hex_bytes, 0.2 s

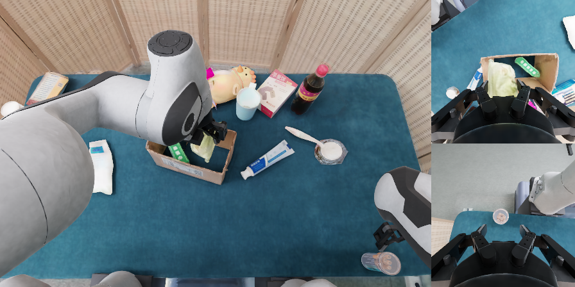R 454 692 -5, 3 89 -45, -100 -1 -7, 79. L -27 643 267, 12 99 -6, -93 13 35, 67. Camera 858, 1 93 36, 100 -1 0

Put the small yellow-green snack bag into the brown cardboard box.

81F7CF8407D981B8561217BD7E67FF8157F3854375
